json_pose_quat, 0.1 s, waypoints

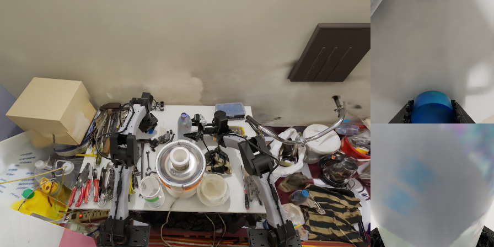R 485 62 416, 3 99 -10, 100 -3 2, 69. L 517 262 351, 7 -1 -100, 68 -73 6, 33. Camera -102 35 1326, 56 3 -82, 3 -100 -2
{"right": {"position": [0.485, 0.062, 0.416], "rotation": [0.461, -0.526, -0.523, -0.487], "gripper": 0.069}, "left": {"position": [0.517, 0.262, 0.351], "rotation": [0.019, 0.930, 0.365, 0.030], "gripper": 0.033}}

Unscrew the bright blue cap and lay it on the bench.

{"right": {"position": [0.485, 0.062, 0.414], "rotation": [0.462, -0.529, -0.522, -0.484], "gripper": 0.055}, "left": {"position": [0.518, 0.261, 0.354], "rotation": [0.019, 0.930, 0.365, 0.031], "gripper": 0.020}}
